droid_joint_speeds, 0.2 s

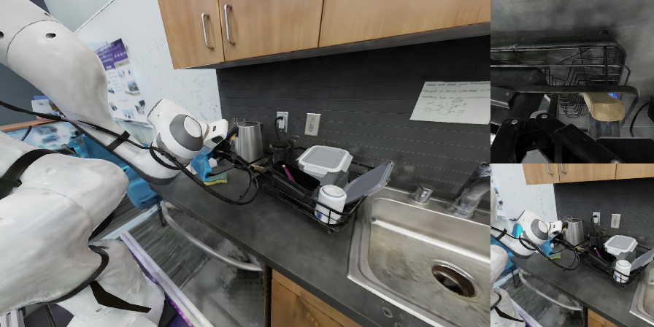R joints -55 -36 54 -170 -33 191 61, 458 -39 149, 62 -34 -71, 42 91 -7, 89. Camera 20 -353 445, 72 52 -47, 56 -83 -7

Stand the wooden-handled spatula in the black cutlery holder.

[-0.01, -0.02, 0.01, 0.00, 0.00, 0.02, 0.00, 0.00]
